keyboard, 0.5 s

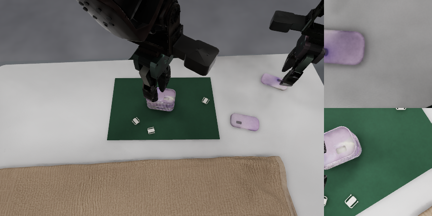R -13 453 286, 4 100 -4, -53 -1 -85, 29. L 404 526 392, 0 100 -1, 40 1 92, 60. Camera 559, 0 88 47, 100 1 0

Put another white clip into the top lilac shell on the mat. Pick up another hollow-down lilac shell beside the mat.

R> a13 f21 s32 k1 e19 l2 x1
